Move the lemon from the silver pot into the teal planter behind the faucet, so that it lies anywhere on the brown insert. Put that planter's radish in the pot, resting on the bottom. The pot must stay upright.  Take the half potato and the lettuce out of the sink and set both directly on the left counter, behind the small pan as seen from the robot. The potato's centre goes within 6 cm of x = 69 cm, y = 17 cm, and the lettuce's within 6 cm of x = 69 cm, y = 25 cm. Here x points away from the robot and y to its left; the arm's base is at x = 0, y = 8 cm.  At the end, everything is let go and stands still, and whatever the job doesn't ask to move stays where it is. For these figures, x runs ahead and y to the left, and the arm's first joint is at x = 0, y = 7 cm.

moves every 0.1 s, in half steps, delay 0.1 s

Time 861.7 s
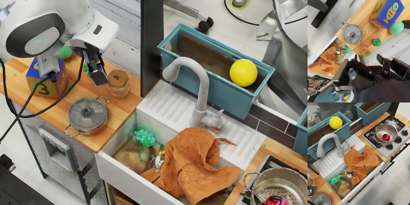C554 R469701420517597519473486595076e405563344

R458450447
R479472470
R496484485
R502490493
R502492499
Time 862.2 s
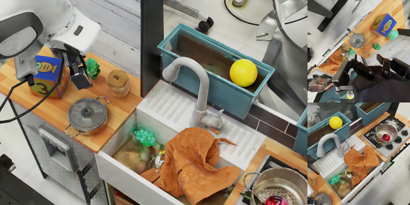C554 R462694412516597519474486595076e401553337

R501492502
R499492504
R499494502
R499496502
hold
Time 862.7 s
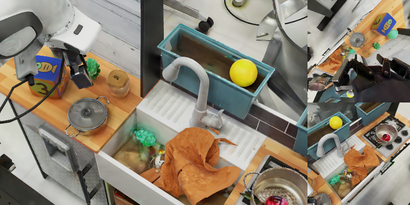C554 R463693412516597519473485595076e401552337

hold
hold
hold
hold
hold
